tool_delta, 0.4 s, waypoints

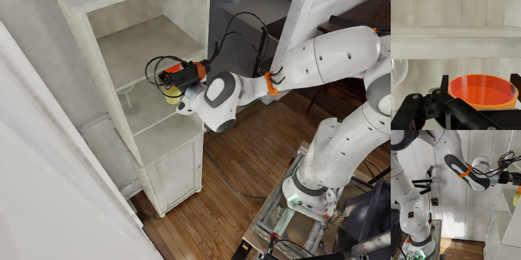R -97 579 723, -56 -1 83, 83 -1 56, 77. Camera 1385, 0 81 59, 100 0 0

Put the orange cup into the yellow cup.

R472498505501500500460
